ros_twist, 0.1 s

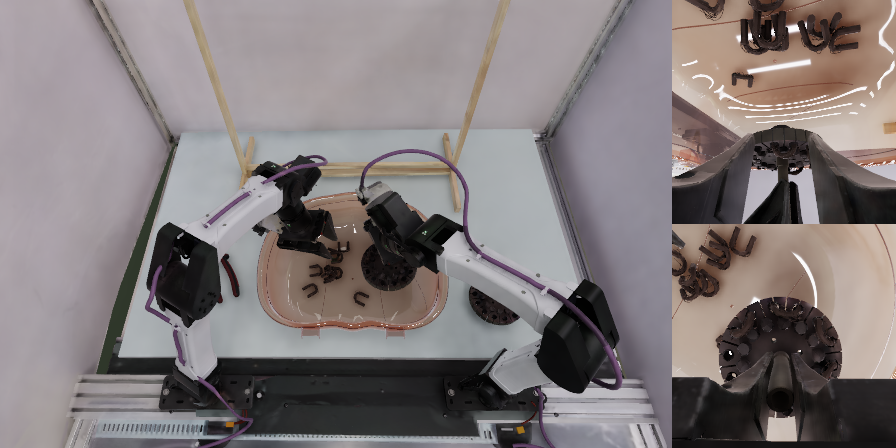R 275 -83 162, 56 23 -80, 47 -88 8, 15. L 298 46 134, -6 -25 -97, 97 -23 0, 43. Camera -160 -7 976, 52 3 -85, 1 -100 -4

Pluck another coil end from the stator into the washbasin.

right_twist: {linear: {x: -0.004, y: -0.003, z: 0.000}, angular: {x: 0.00, y: 0.00, z: 0.00}}
right_gripper: {position: 0.000}
left_twist: {linear: {x: -0.013, y: -0.028, z: 0.014}, angular: {x: -0.07, y: 0.02, z: -0.01}}
left_gripper: {position: 0.043}
